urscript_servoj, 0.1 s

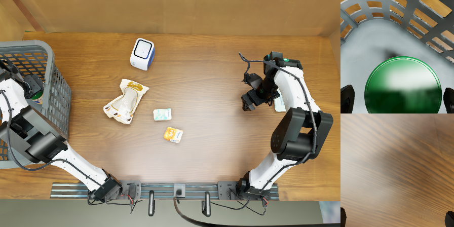R joints -9 112 88 -72 1 -37, 341 -309 103, -8 -2 -100, 45 -89 -2, 89. L joints 44 123 101 -42 2 2, 380 609 115, 34 28 -90, 67 -74 2, 86. Camera 11 48 914, 33 -1 -94, 1 -100 1
servoj([-0.1599, 1.9529, 1.5325, -1.2640, 0.0200, -0.6514]) # right
rq_move(22) # right
servoj([0.7679, 2.1420, 1.7687, -0.7405, 0.0327, 0.0412]) # left
rq_move(29) # left

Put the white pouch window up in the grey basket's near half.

servoj([0.0676, 1.8216, 1.3837, -1.2465, 0.0093, -0.6106]) # right
rq_move(35) # right
servoj([0.7667, 2.0956, 1.7535, -0.8221, 0.0256, 0.0238]) # left
rq_move(28) # left
